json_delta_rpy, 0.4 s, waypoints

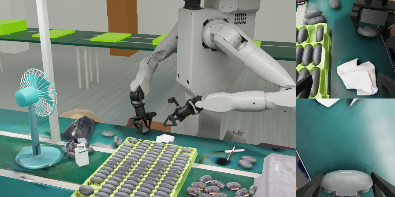R 353 -42 21, -14 27 -95, 87 49 1, 68. L 277 126 132, 59 -52 -62, -69 -72 -6, 89. Camera 964 1699 890, -32 -88 -34, -94 34 0

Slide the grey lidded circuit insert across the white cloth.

{"right": {"position": {"x": -1.1, "y": 0.7, "z": -0.8}, "rotation": {"roll": -0.1, "pitch": 0.3, "yaw": 0.4}, "grip": 0.92}, "left": {"position": {"x": -0.2, "y": -0.1, "z": -0.1}, "rotation": {"roll": -0.1, "pitch": -0.2, "yaw": 0.1}}}
